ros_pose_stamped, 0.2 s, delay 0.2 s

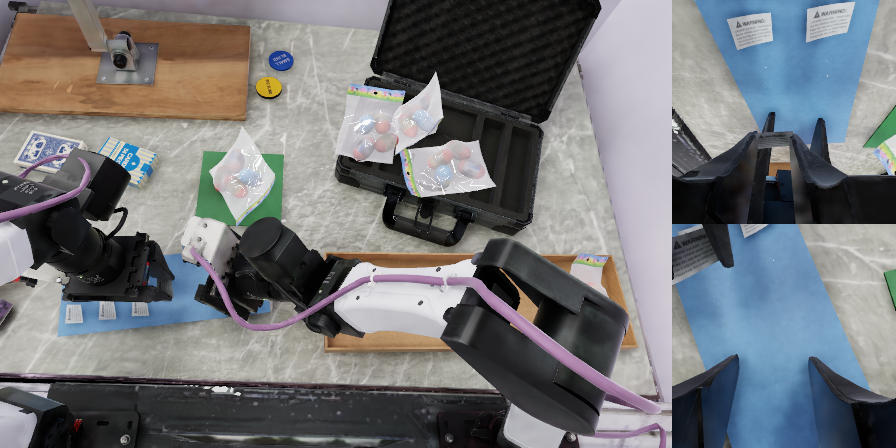R 214 117 20, 20 81 -55, 97 -24 0, 53. L 193 189 70, -1 -13 -99, 100 -3 0, 26. Camera 13 4 707, 41 -9 -91, 0 -100 9
right_pose: {position: {x: 0.2141, y: 0.1174, z: 0.0196}, orientation: {x: -0.694, y: -0.541, z: -0.375, w: 0.293}}
right_gripper: {position: 0.0529}
left_pose: {position: {x: 0.1934, y: 0.1890, z: 0.0698}, orientation: {x: 0.715, y: 0.696, z: -0.049, w: 0.044}}
left_gripper: {position: 0.0256}

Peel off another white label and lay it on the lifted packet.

right_pose: {position: {x: 0.2194, y: 0.1263, z: 0.0509}, orientation: {x: -0.692, y: -0.538, z: -0.381, w: 0.294}}
right_gripper: {position: 0.0557}
left_pose: {position: {x: 0.1955, y: 0.1946, z: 0.1034}, orientation: {x: 0.759, y: 0.633, z: -0.121, w: 0.090}}
left_gripper: {position: 0.0196}
